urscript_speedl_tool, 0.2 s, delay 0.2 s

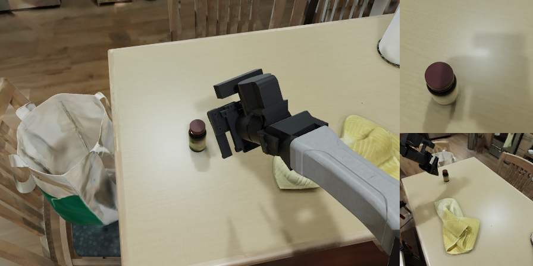R 82 638 419, -31 71 64, 89 -2 45, 74. Camera 797, 0 83 56, 100 0 0

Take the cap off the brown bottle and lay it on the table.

speedl(in_tool([0.005, -0.021, 0.036, 0.01, -0.04, -0.04]), a=5)
rq_move(0)
